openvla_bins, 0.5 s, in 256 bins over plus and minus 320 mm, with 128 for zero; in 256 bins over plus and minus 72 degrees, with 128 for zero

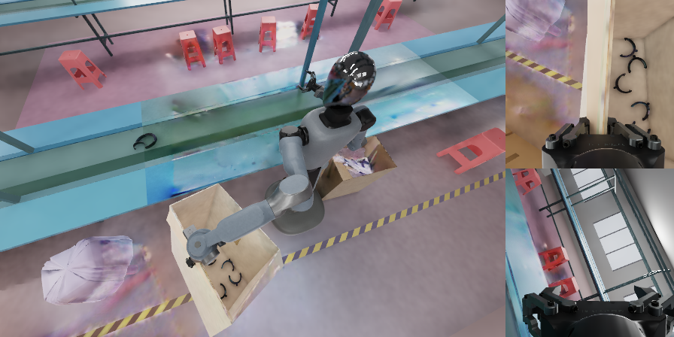R 355 -661 1246, -56 -70 44, 29 -66 -69, 102. L -254 420 768, -31 60 74, 72 -36 60, 21. Camera 1150, 0 -46 -89

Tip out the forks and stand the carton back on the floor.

106 89 102 131 141 122 237 111 93 75 113 125 159 0
